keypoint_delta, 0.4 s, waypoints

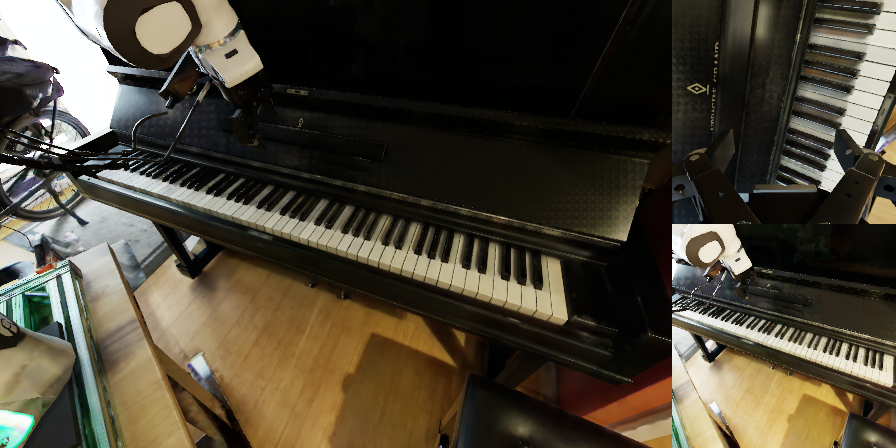R -164 296 584, 14 95 30, -20 32 -93, 88. Camera 476, -4 70 71, 100 5 0

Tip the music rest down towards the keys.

R505542543527470518495501541
